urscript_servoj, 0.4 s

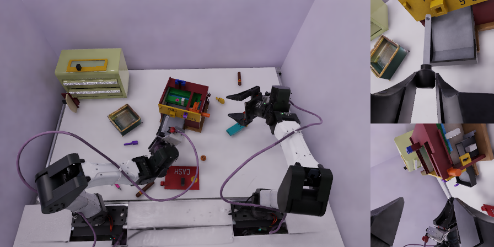R joints -8 76 55 -18 -41 72, 354 -213 223, 66 57 -49, -48 -18 -86, 75. L joints -64 86 37 17 -55 1, 273 67 120, 95 -8 -31, -22 -87 -44, 27. Camera -156 -6 958, 51 -3 -86, -4 -100 1
servoj([-0.1315, 1.3302, 0.9572, -0.3229, -0.7111, 1.2587]) # right
rq_move(36) # right
servoj([-1.1161, 1.5036, 0.6472, 0.2905, -0.9542, 0.0150]) # left
rq_move(177) # left

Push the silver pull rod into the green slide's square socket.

servoj([-1.0211, 1.3730, 0.5603, 0.3242, -0.6841, -0.2496]) # left
rq_move(255) # left
